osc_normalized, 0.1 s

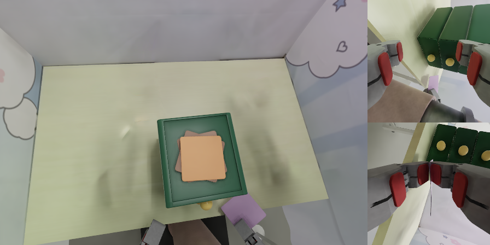R 115 -117 45, 84 51 -19, 6 26 96, 9. L 139 136 91, 75 -50 -44, 36 -24 90, 106. Camera 285 102 629, 26 -14 -95, -11 -99 12

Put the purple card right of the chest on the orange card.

[-0.004, -0.005, 0.015, -0.166, -0.105, 0.080, 0.84, 0.000, 0.000, 0.000, 0.000, 0.000, 0.000, -1.00]
